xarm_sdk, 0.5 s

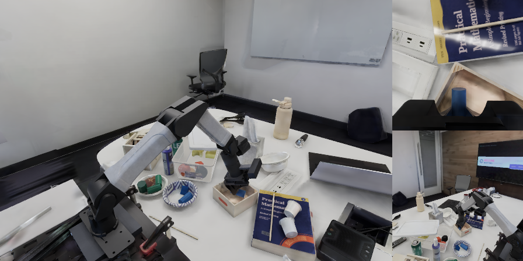R 493 -86 32, 19 -34 -92, -96 -26 -10, 26. Camera -105 -469 663, 63 63 -44, 69 -72 -4
arm.set_servo_cartesian([493.5, -86.2, 32.4, -173.7, -22.1, -77.0])
arm.set_gripper_position(294)

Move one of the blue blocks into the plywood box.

arm.set_servo_cartesian([494.5, -87.0, 28.3, -173.3, -22.3, -78.2])
arm.set_gripper_position(180)
